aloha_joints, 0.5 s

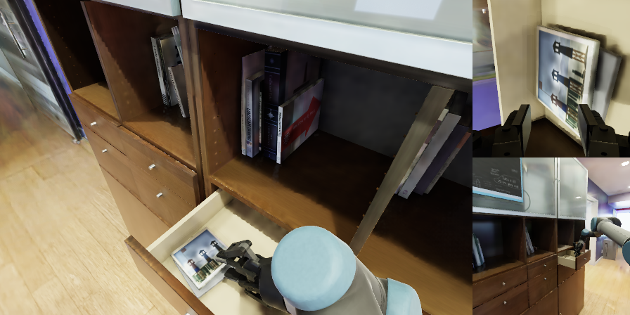R joints -229 -16 33 -56 -60 -65, 640 -343 -46, -6 84 -54, -1 -54 -84, 36. Camera 458 -510 430, 59 49 -64, 64 -77 0
[-3.998, -0.275, 0.574, -0.969, -1.041, -1.138, 0.43]

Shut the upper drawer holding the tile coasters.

[-4.015, -0.556, 1.045, -1.442, -1.005, -1.074, 0.43]
